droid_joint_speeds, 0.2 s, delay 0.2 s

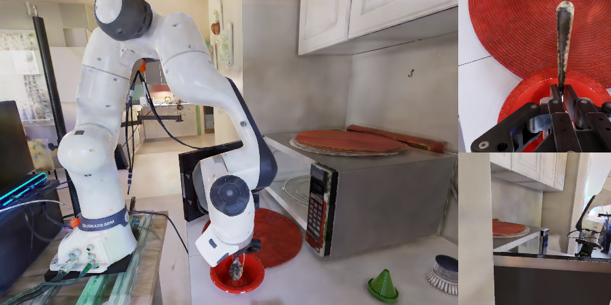R joints 12 19 -41 -145 62 127 23, 374 -105 75, 14 56 -81, 97 -25 0, 11. Camera 276 -637 526, 15 95 -27, 99 -16 -2

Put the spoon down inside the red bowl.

[-0.13, 0.07, 0.14, 0.04, 0.05, 0.03, -0.05, 1.00]
